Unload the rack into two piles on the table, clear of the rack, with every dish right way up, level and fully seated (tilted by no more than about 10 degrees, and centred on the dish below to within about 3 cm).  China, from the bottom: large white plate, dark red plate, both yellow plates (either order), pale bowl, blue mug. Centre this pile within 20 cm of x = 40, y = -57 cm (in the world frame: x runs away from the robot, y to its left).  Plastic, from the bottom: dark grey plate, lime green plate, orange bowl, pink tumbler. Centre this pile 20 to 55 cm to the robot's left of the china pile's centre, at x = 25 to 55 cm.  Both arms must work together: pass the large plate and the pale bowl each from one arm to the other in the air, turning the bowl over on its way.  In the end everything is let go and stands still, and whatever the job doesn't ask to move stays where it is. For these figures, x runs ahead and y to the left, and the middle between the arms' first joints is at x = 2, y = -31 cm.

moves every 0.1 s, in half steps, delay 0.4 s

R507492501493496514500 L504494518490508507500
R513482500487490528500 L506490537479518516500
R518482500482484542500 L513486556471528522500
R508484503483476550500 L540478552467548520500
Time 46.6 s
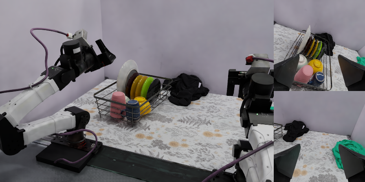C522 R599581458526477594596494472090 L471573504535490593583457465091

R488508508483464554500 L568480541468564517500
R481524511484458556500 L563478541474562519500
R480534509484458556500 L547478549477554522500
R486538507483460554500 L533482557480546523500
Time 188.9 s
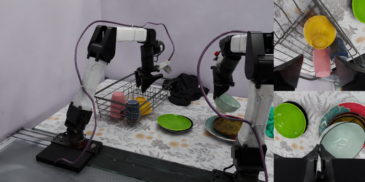C522 R582610485495590544599510491004 L508615526505600504531502405072

R532528483486500471497 L491502495495498504500
R528526485488498475497 L493500494
R526526485488498475497 L496496495
R525526484491498476497 L496494497
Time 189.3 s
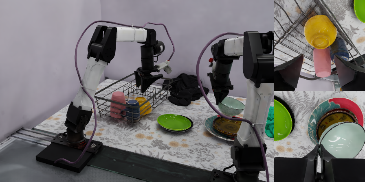C522 R586616483511592538599492491004 L508616526504600504532503405072

R524522485490498478497 L498496501
R522516485492498482497 L501496502
R523508487493500486497 L503496501
R521506488494498487497 L505496502
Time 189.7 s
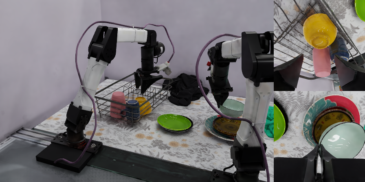C522 R587619482518592536598484491004 L507616526502600502532502405072

R520508486492498488497 L504496503
R519508484492498488497 L504496503
R517506485493500490497
R512504488492500493497
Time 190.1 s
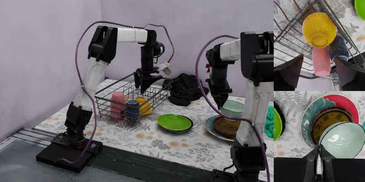C522 R587620482521591536598481491004 L507616525501600502532502405072

R509502491494500496497
R505502491
R502500495
R498498496
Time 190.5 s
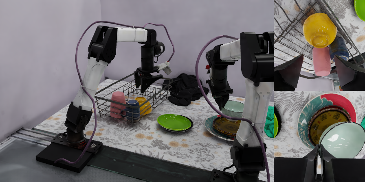C522 R589621481524591535597477492004 L507616526502600503532502405072

hold
hold
R499496503
R500496504
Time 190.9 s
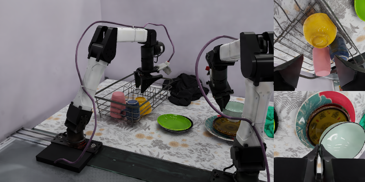C522 R590621480526591533597475493004 L507616526502600503532502405072

R498496505
R498496505
R498496505
R498496505
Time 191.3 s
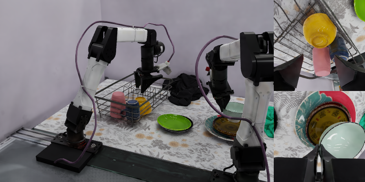C522 R590621480526591532597475493004 L507616526502600503532502405072

R499498503
hold
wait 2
R498514501 L499520498
R498526501 L501534497503500501500
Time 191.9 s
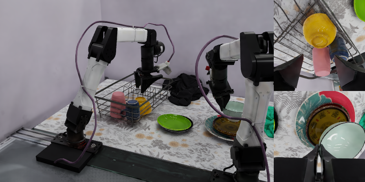C522 R590621480526591532597475493004 L507616526502600502532502405072

R498534501 L499546498
R498534501 L500538500
R499534498 L504528505507500497500
R500530500 L505522506507500497500
R500528500 L503522505507500497500
R500528500 L504518503507500497500
R500528500 L504518503507500497500
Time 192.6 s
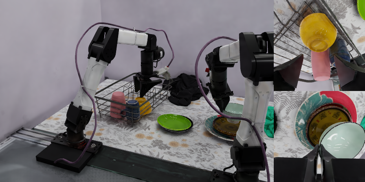C522 R590623480526591532597475493004 L506621525500600500532500405072

R500528500 L502518504507500497500
R499528498499500498497 L504516503507500497500
R499524498 L504508503507500497500
R498520496 L502502504507500497500
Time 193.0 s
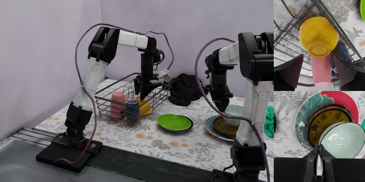C522 R590625480526591532597475493004 L506624525500600501532501405072

R503516496 L501498502505500497500
R502514495
R502514495
R502514495
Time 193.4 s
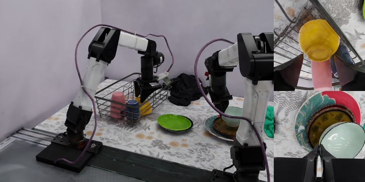C522 R590627481526591532597475493004 L506628525501600501532501405072

R502512495 L499496498
R502506499 L501492502
L501490502
L500492504
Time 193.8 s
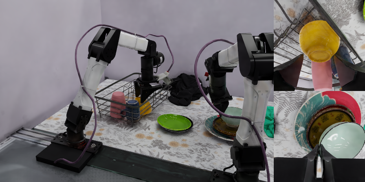C522 R590628481526591532597475493004 L507628525501600501532501405072

hold
hold
L497504499
L499504498
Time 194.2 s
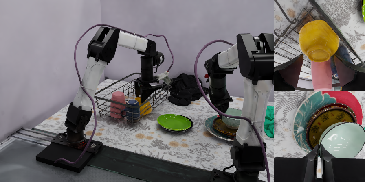C522 R590629480526591532596475493004 L507627525502600503532502405072

R499500498500500500529 L499504498501500502460
R499500498500500500529 L500504500501500502460
R496472497502498504525 L500502500500500500460
R492444497504496509500 L499502498498500501460
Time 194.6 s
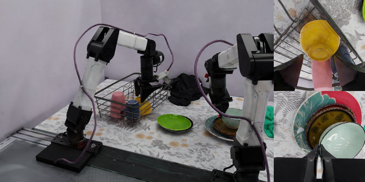C522 R590629481527591532596474493004 L507627525502600504532503405072

R488424497509494520500 L499472498499500498460
R482408500517490527500 L499440498501500497460
R475410498523484540500 L495412498504500489490
R471422496526480545500 L492390497508500479490
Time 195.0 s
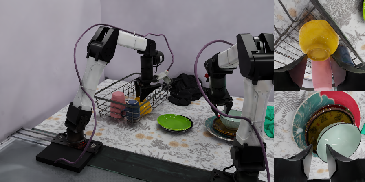C522 R591629481528590532596473492031 L507627525502600504532503405054

R465432496526476550500 L487386491507500468490
R457438498528472551500 L489386485507502457490
R450442501529470553500 L495402485502504453490
R448444502532468554500 L500424482495506452490
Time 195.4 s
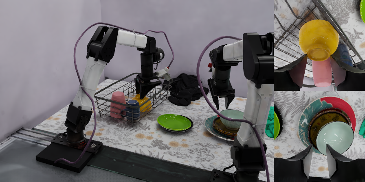C522 R590618482519589541598483492032 L507622525503600505532504405054

R445440506534468555500 L520446477488510450490
R444436508536468554500 L538456478484514446490
R442432509541468554500 L553458475484516441490
R441430510541466554500 L563454475486516438490
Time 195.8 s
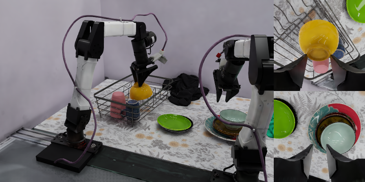C522 R588610481499585552600504496032 L505606523521597511535503406054

R442428507543466555500 L570448474487516435490
R440424508543468555500 L576444473488514433490
R439422506543468555500 L579442476486514432490
R438418505544468557500 L581444475486512432490
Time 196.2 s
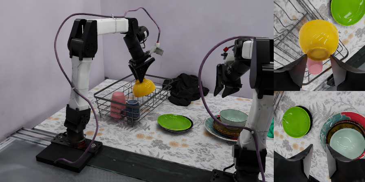C522 R583604482477575562597525506032 L507602520540591503532489406054

R440416504546468556500 L582442477485512430490
R442416503545468554500 L582442477485512430490
R441414501545468554500 L584438476486512427490
R443410500547468553500 L585436478488512426490
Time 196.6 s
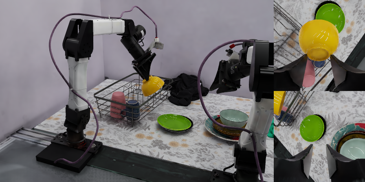C522 R578599484457557570588544519032 L515598515561579495523476406054

R446412497548470550500 L582436477489514425490
R449414495547470544500 L577434480492514426490
R460426494539474532500 L563434484498516439490
R462436494533476524500 L555434485500516443490
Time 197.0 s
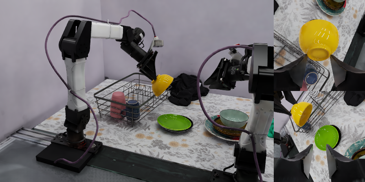C522 R571594486440533573573560533032 L524597511579561488515462409054

R461446487529478520500 L550432488501516446490
R463456486525478515500 L542444485500516449490
R471470485518482511500 L533448487503514459490
R476478487514486507500 L528452489504514461490
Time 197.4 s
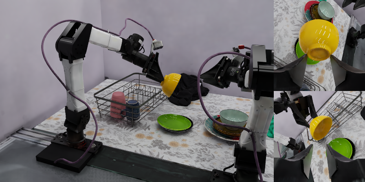C522 R567587488432507573557568546032 L533597508591539484505452412054

R476484487511488504500 L525460493505512463490
R473490490507490501500 L524472491504512465490
R475496494504492503500 L524480491502512466490
R481500498503494501500 L521476492503512470490
